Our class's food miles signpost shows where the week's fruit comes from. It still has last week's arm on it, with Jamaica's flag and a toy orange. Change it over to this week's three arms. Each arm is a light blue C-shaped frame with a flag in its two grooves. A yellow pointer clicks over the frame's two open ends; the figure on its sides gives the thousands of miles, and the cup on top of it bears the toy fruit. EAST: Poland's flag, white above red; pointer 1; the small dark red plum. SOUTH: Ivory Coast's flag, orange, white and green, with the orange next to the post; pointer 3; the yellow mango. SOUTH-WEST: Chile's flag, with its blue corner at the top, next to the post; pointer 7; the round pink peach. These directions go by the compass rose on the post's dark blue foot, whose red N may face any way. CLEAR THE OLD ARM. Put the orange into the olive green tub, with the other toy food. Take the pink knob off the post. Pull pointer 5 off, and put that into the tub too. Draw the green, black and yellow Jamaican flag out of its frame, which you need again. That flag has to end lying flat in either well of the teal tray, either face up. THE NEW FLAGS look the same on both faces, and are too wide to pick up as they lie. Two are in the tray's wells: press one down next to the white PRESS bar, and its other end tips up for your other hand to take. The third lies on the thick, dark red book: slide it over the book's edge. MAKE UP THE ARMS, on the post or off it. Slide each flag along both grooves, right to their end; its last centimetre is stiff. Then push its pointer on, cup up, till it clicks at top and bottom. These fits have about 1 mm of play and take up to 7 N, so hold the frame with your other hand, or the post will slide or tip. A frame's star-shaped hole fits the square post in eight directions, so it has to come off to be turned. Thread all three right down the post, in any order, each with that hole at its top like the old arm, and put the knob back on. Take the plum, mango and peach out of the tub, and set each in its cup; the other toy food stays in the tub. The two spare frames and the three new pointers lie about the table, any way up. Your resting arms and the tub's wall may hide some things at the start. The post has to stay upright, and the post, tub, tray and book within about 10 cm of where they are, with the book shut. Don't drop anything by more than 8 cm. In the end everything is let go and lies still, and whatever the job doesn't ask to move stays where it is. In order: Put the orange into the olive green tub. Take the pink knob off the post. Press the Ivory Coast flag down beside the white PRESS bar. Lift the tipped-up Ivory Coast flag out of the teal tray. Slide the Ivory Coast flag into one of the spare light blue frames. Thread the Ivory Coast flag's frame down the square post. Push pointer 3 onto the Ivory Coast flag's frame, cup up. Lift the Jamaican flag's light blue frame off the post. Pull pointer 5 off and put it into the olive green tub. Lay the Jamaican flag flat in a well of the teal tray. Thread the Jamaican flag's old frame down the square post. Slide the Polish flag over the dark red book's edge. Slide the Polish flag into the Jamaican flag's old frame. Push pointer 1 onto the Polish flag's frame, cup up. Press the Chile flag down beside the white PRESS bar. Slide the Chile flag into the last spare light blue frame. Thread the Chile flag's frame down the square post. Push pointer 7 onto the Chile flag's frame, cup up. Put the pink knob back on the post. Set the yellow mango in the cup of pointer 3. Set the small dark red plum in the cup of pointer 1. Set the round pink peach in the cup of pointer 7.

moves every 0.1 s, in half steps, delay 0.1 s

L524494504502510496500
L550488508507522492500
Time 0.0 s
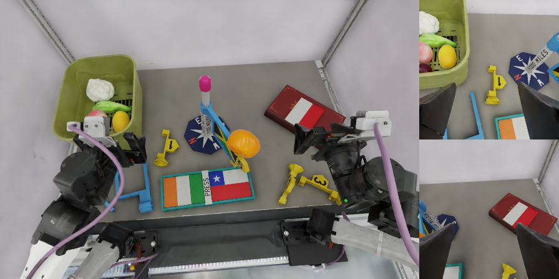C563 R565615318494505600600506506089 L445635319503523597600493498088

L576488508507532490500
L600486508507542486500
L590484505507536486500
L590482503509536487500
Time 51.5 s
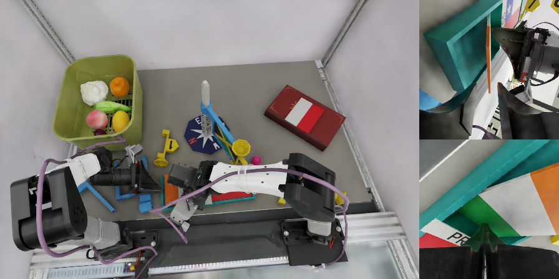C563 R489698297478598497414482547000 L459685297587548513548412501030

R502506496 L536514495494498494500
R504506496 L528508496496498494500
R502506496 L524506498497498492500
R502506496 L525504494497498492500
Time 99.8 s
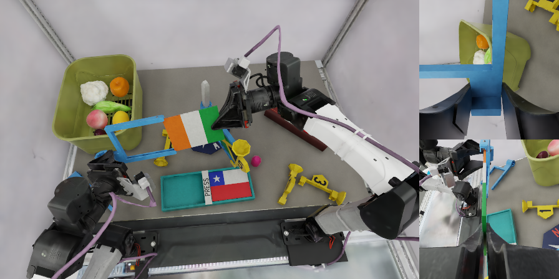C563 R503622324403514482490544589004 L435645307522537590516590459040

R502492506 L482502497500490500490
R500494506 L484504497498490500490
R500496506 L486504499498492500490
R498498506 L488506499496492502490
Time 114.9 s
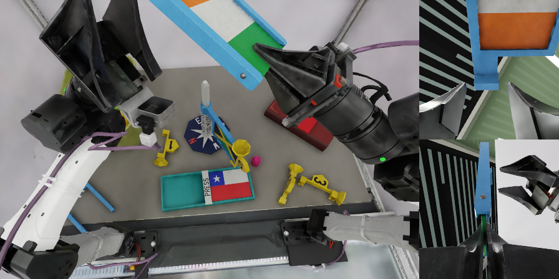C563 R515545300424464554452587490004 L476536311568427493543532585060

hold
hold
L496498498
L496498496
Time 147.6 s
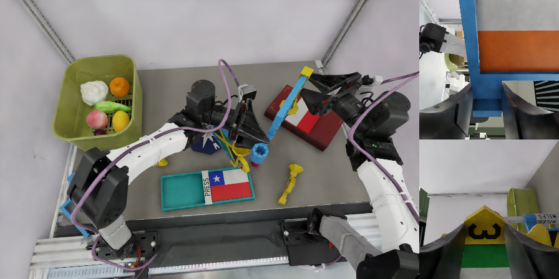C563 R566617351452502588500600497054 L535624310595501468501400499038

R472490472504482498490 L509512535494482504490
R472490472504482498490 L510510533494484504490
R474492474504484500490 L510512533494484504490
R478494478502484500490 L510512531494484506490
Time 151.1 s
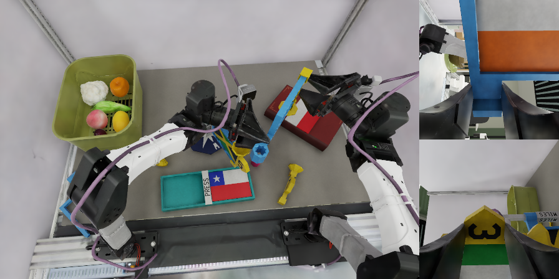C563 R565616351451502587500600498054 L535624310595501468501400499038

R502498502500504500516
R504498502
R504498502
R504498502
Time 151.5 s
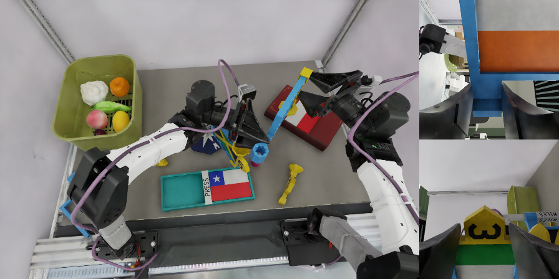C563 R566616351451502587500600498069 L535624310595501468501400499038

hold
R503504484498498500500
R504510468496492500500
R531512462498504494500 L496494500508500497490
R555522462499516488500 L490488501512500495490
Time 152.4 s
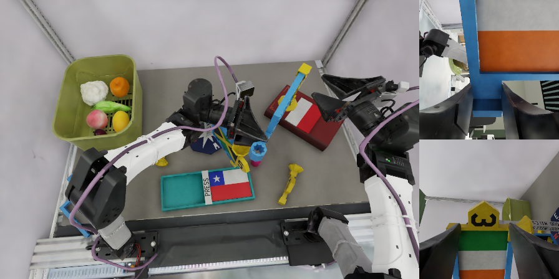C563 R574613345462500593510599504069 L533622311596500471497401490038

R484566547491508463500 L456418471544500477490
R455566545493502453500 L461418463546502475490
R439556538500496448500 L463418457546502475490
R456544525499498458500 L474438466535502483490
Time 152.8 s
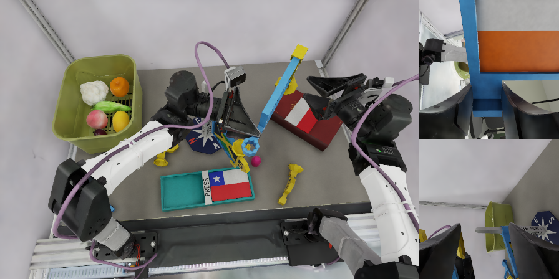C563 R568622352463511592528596500069 L526610308596495471486406470038

R456544521501496456500 L476440468531500484490
R450544518503494454500 L478440472529498484490
R431542517506488448500 L478432470527496484490
R419544512508484444500 L474422466527496482490
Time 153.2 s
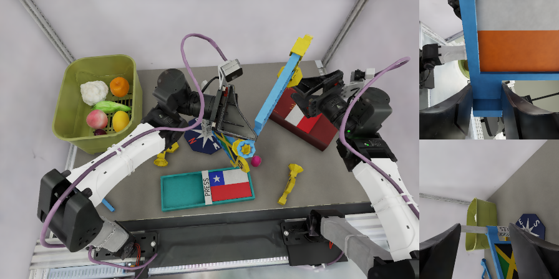C563 R558625354460515591546589505069 L523604304595492470479411459038

R425546508510486443500 L473416462527496482490
R427544507512486443500 L475414462525494482490
R428544503512486443500 L475416462525494482490
R428544501512486443500 L475416462521494484490
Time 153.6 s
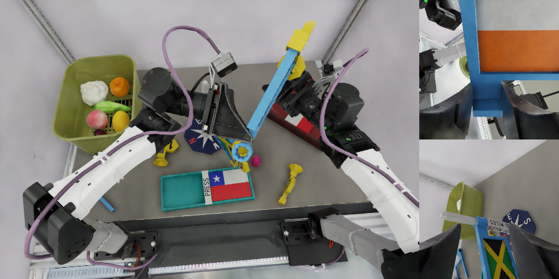C563 R545628354456519588562577515069 L520597299595489469474417450038

R426544494514484443500 L477422462519494485490
R427542490516484443500 L479428460515494487490
R427540484518484443500 L485438463511496489490
R425536480520484443500 L489448465507496490490
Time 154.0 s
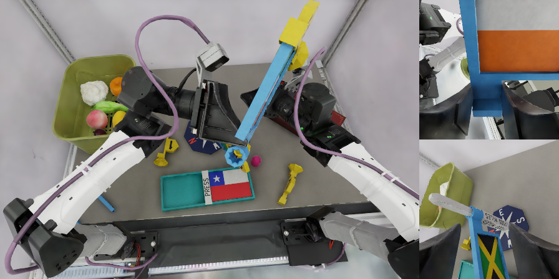C563 R529632352451524584578555530069 L515588293594486468469426441038

R453528486515490457500 L496460478502496494490
R457530485513490457500 L499466482500494494490
R455534481513490455500 L499468484500494496490
R448548474514486449500 L499468482500494496490
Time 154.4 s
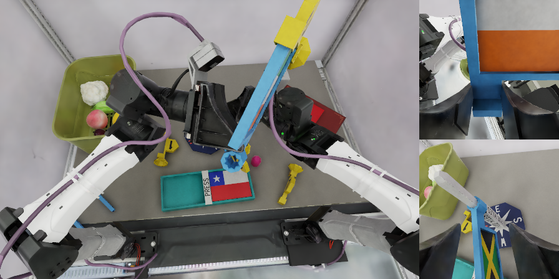C563 R520634348449526582584537540069 L514585290593485467467428439038

R446560468512484449500 L500468480498494496490
R471560482507492456500 L501468484498494496490
R487556489505496460500 L501470488498494496490
R493552491503496466500 L503474492498492496490
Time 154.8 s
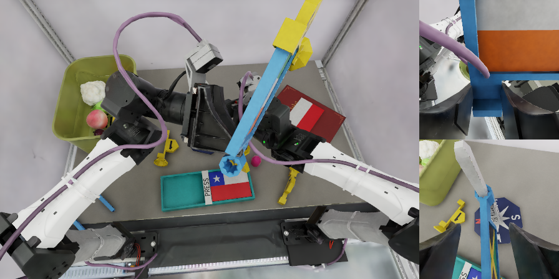C563 R511640344448532579586519548069 L513584288593485466466430438038

R493548491502496470500 L502474494496492496490
R491544491500496474500 L503472492496492496490
R494536494500496480500 L503474492496494496490
R496534494499498482500 L502476494496494498490
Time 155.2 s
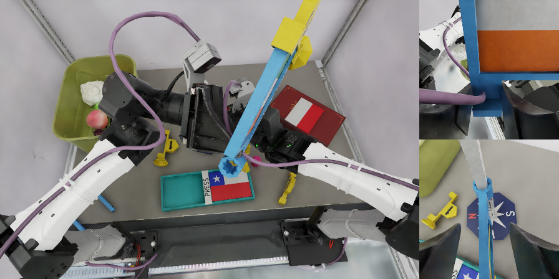C563 R510644342450536579586509550069 L513583287593484467465431437038

R498532494499498482500 L502478496496494498490
R497536492499498482500 L502478494496494498490
R497536492497496482500 L502476494496494498490
R499536492497496484500 L502476494496494498490
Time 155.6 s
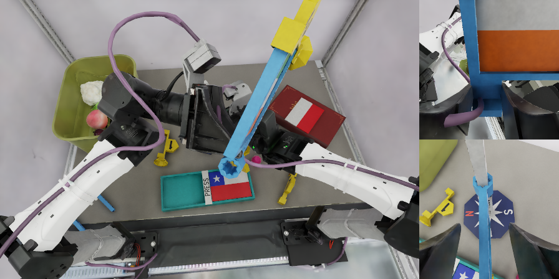C563 R509645342451537579586506551069 L513583287593484467465431437038

R499536492497498484500 L502476494496494496490
R498532494497498486500 L502476494496494496490
R498532494497498488500 L502476494496494496490
R500528494497498490500 L502478496496494498490
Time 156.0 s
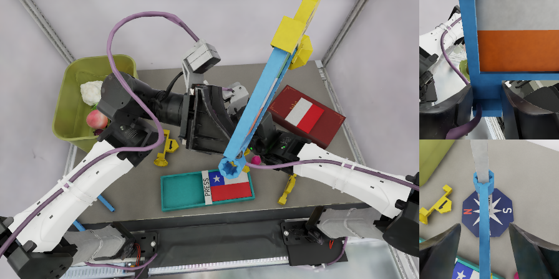C563 R509647342452539579586503551069 L513582287593484467465431437038

R500524494497498492500 L502484498
R500524494497498492500 L502492502
R500524494497498492500 L502502504
R500524494497498492500 L502506504
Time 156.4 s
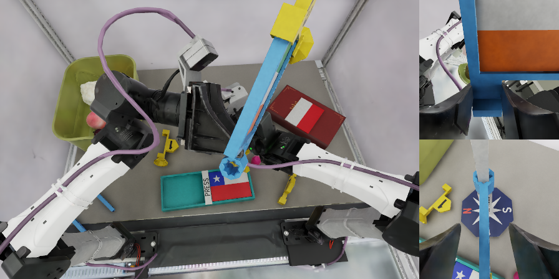C563 R509647342452539578586502552069 L513579286594482470466430437038

R500522496496500494500 L502506502
R502516496 L502504500
R502510498 L502504500
R502506498
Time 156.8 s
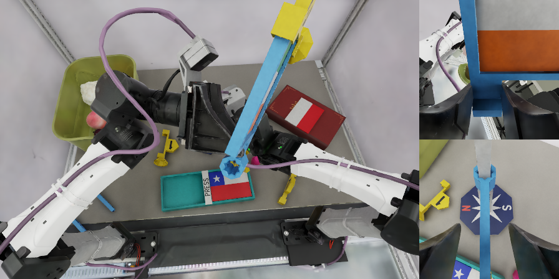C563 R509649341453541578586500552069 L513580286594482470467430437038

R502506498
R502504498
R502504498
hold
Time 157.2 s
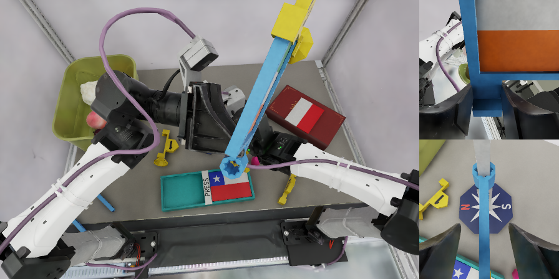C563 R509650341453542578586500552069 L513580286594482470466430437038

hold
hold
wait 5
R500496500500500500471
R500496500502500500471
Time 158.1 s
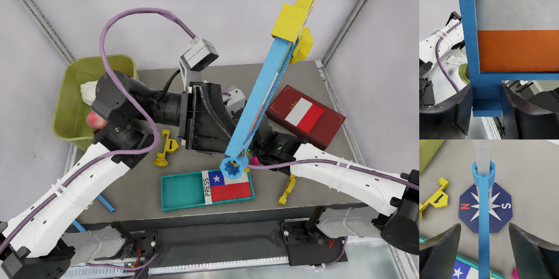C563 R509650341453542578586500552065 L513580286594482470466430437038

R498496500500500500479
hold
hold
hold
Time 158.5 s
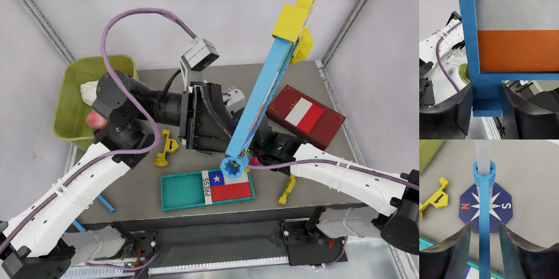C563 R509651341453543578586499552041 L513580286594482470467430437038

R500496502
R495498510
R493500516
R488502521502500502500
R484504529
R479502535
R477496538506500506500
R479492539506500506500
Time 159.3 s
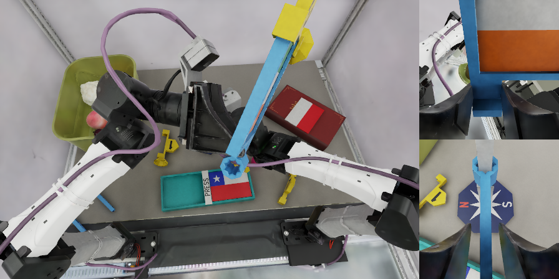C563 R507654343455545577586499551041 L513580286594482470467430437038

R482486531508498507500
R482486529506498506500
R484486529506498506500
R483488533506498506500
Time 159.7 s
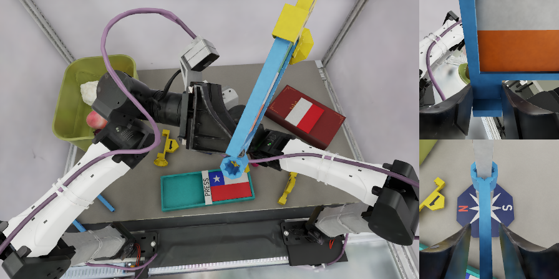C563 R506655345455544578586499551041 L513580286594482470467430437038

R483492533506498504500
R484492531506498504500
R484488525506496504500
R488486521506496506500
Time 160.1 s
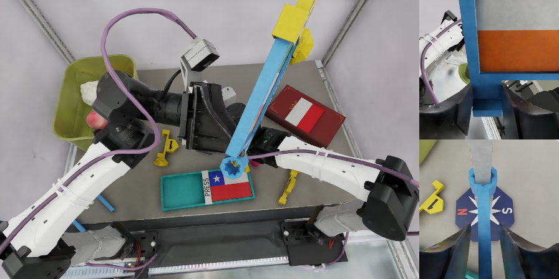C563 R505656347456544578586499550041 L513580286594482470466430437038

R491484519506496506500
R491484517506498504500
R491484515506498504500
R493486516506498504500
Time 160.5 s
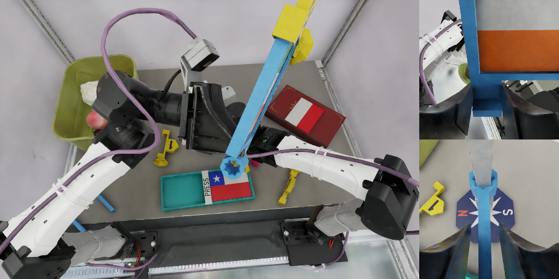C563 R504656348455544578586499551041 L513580286594482470466430437038

R493488514504498504500
R495492510
R496496506
hold
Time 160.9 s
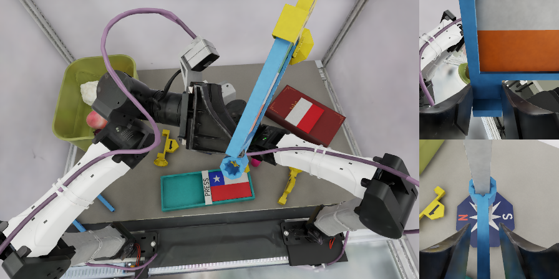C563 R504654350454541578586500551041 L513580286594482470466430437038

hold
hold
hold
R502502500500500500460
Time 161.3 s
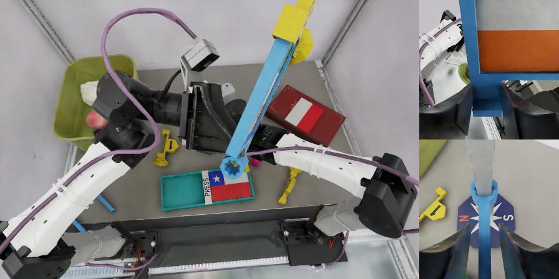C563 R503654350453541578586500551041 L513580286594482470466430437038

R502500500500500500460
R502502498500500500474
R502502500500500500487
R502502500500500500487
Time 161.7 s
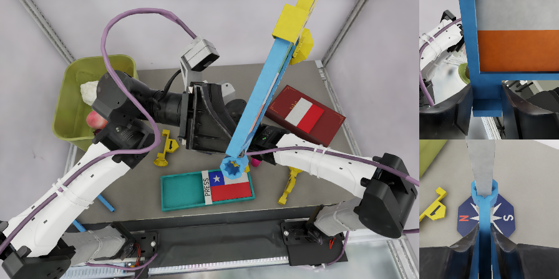C563 R503654350453541578586500552014 L513580286594482470466430437038

R502502500500502500487
R502488500498500498490
R502476500
R500464500496500496490
R498454500
R500446498
R500442498
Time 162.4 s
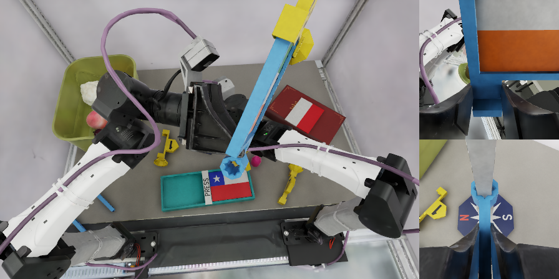C563 R503651350453543577585499552014 L513580286594482470466430437038

R500436498
R500432498
R500428498502500502490
R500424498
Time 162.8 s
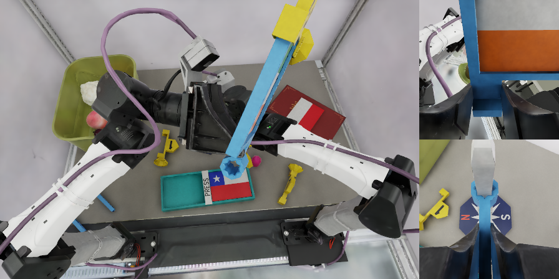C563 R503643350454545576585499553014 L513580286594482470466430437038

R500422496
R500424496
R500428496
R500432496
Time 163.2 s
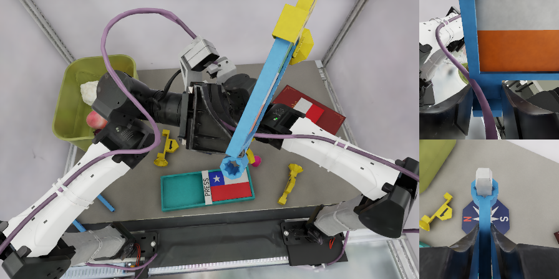C563 R503633350453544576585499553014 L513580286594482470466430437038

R498436496
R500438496
R500438496
R500434498
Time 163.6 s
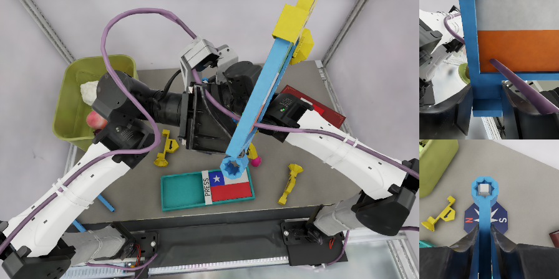C563 R503626350453545576585499553014 L513580286594482470466430437038

R500432498
R502432498
R502432496
R504434496
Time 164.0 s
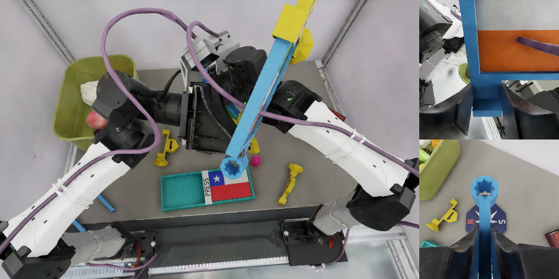C563 R503617351453544576585500553014 L513580286594482470466430437038

R507460492
R507486490496502496490
R507506490494502494490
R507510490494502494490
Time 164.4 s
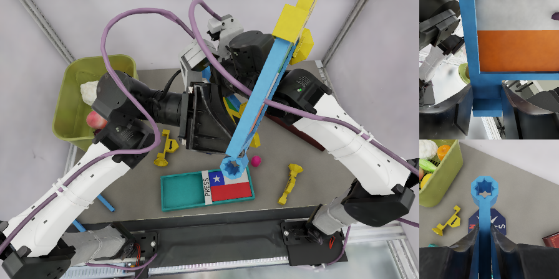C563 R503610351452543577585500553014 L513580286594482470466430437038

R505502492
R505494492
R502490494
R500492496
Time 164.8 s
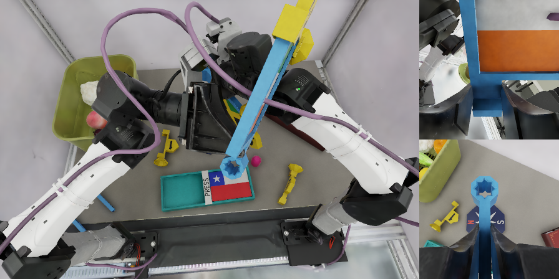C563 R504611351454545576585499552014 L513580286594482470466430437038

R498496496
R496498496
R498500496
hold
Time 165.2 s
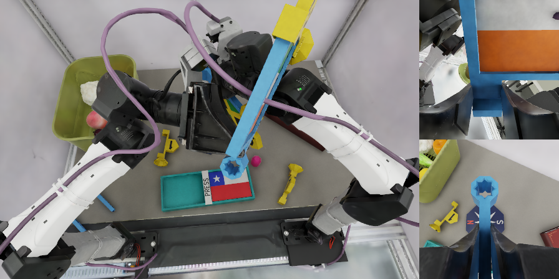C563 R504611350454545577585499552014 L513580286594482470466430437038

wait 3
R500500500 L494492500498500502490
L490482501496502504490
R498498498500500504490 L485456507500496498490
R498496496497500508490 L479430514509490493490
R511488493495504514490 L480420531517478485490
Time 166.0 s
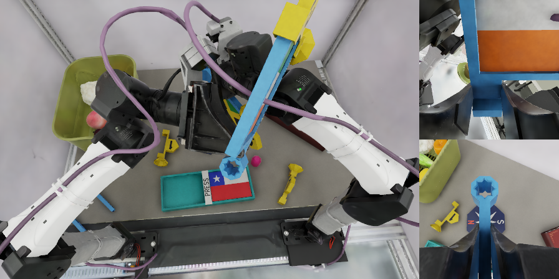C563 R504611350454545577586500552014 L512577286593482469465431436038

R523480490495506520490 L482424547524468480490
R535470485494508524490 L491444564524460478490
R544460481494508528490 L498454576524454478490
R548452482496508530490 L500458584526450476490
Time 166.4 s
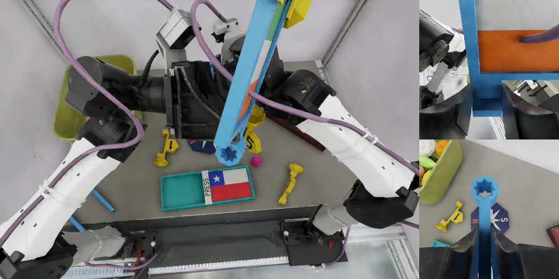C563 R506609348453544577587508549014 L510569290594476477467443424038

R548458482494508530490 L498454586528446476490
R542468479494508530490 L493452588528444476490
R538472479492506529490 L491450590530444476490
R534474478492506529490 L487450591530442476490
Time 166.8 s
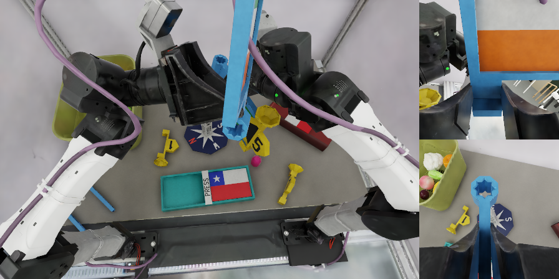C563 R513603345453539579588518544014 L511566298595470491477455414038

R532468480494506530490 L485452595530442478490
R530470478494504530490 L481452595530442480490
R530470478494504532490 L477448595530440480490
R528470478496504532490 L473448594529440482490
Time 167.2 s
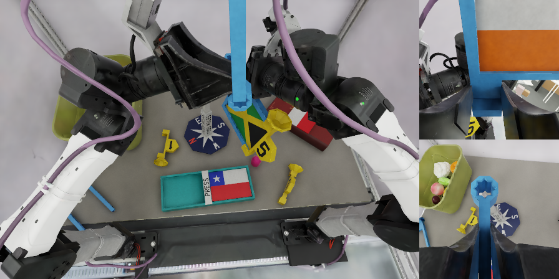C563 R520599342451536580587532538014 L511563310592461510497469405038

R526470478496502532490 L469448592529438482490
R520468477497502534490 L465452594529438484490
R518468479497500534490 L463454595529436486490
R513468481499500534490 L461456595529436490490
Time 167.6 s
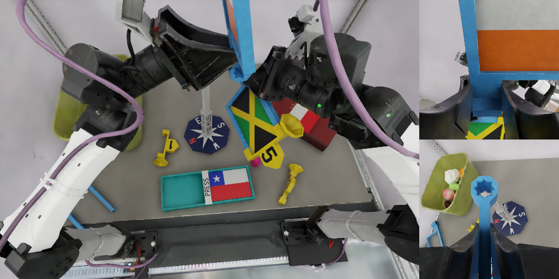C563 R525596338450531581583544535014 L510561321585455527519479404038

R513466481499500534490 L459456593529434490490
R509466481501500536490 L455460591529434494490
R509464481501498536490 L453466591526434496490
R509460481503498536490 L455472591524436500490
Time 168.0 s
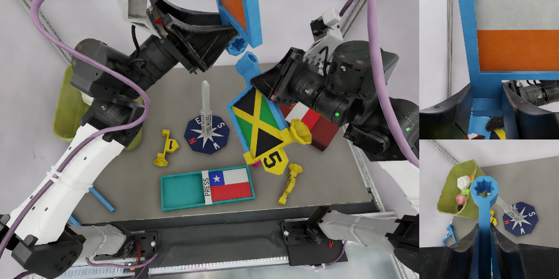C563 R528592334447524582576555533014 L508560334575451543544489411038

R507456483503496536490 L455476587522436502490
R505454480505496538490 L455482585520436505490
R505454480505494538490 L454486583519436507490
R503454480507494537490 L458490573517440511490
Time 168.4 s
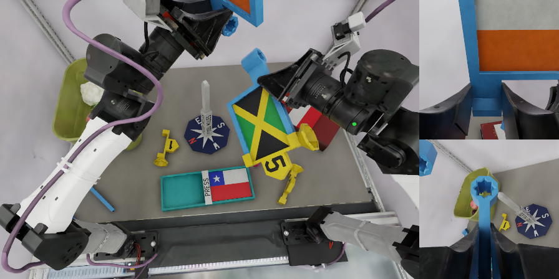C563 R531588331445516582569565533014 L506562345565450557565496424038

R503454484507494535490 L465494560513448511490
R501458486508494531490 L470492546511456511490
R498468494506494523490 L476484526510470507490
R496472496507494519490 L479482518510474507490
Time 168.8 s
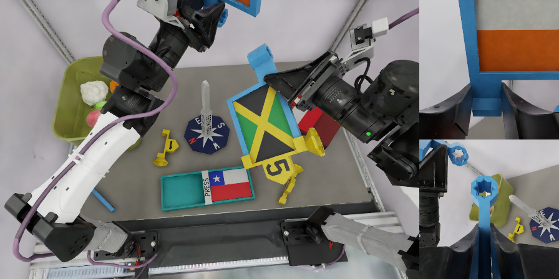C563 R533583328443506582559573535014 L503566355554452569580504441038

R496476496505494516490 L481480515508480505490
R496480496505496514490 L485480511508482505490
R498478496505496514490 L489484511506484504490
R500478496507496515490 L489484511506484504490
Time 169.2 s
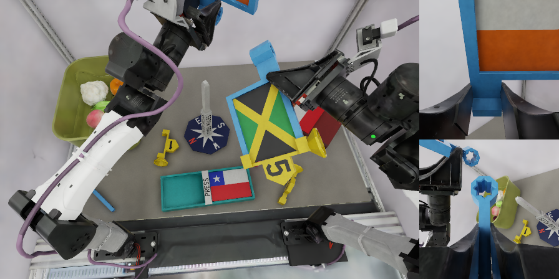C563 R534581326442502582553576536014 L502568359548453574586509450038

R500478496507496515490 L489484509506486504490
R500480496505496514490 L489484511506486504490
R498482498505496510490 L490478505506490502490
R496486500503496508490 L492476499506494500490
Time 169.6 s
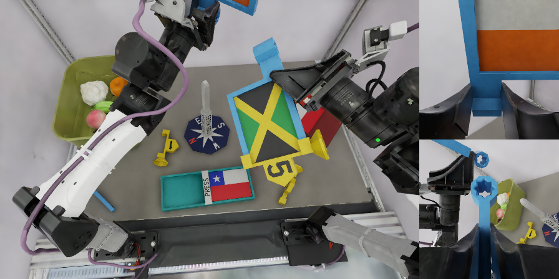C563 R534579325442498582550578537014 L501570361546455577588512454038

R494492504504496506490 L494470496506496498490
R494494504504496504490 L495468492506498496490
R494496504504496504490 L495468492506498496490
R494496504504496504490 L495468492506500496490
